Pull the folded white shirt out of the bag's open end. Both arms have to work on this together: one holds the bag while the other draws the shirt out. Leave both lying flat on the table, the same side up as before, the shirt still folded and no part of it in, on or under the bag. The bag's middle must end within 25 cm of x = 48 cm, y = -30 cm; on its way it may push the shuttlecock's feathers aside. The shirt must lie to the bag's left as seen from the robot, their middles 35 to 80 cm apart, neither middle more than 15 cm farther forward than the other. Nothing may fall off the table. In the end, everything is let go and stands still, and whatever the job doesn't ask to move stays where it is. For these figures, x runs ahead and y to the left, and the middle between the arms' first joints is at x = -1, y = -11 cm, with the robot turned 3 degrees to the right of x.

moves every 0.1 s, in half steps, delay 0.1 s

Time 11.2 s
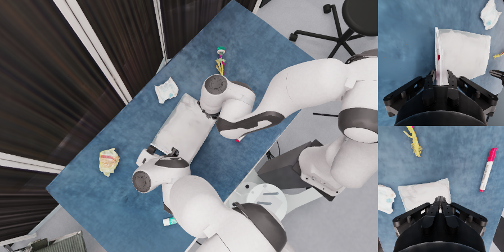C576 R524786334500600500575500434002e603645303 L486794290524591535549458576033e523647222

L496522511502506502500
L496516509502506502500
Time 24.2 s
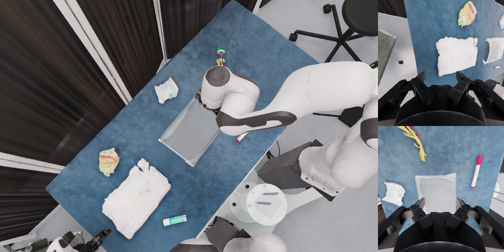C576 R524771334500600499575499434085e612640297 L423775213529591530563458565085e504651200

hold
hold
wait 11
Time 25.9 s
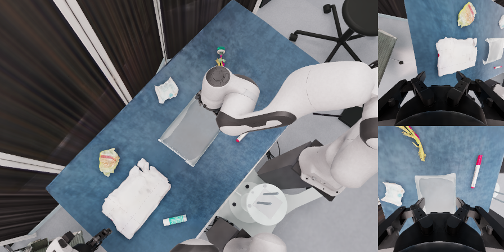C576 R524771334500600499575499434085e612640297 L423775213529591531563458565085e504651200

done
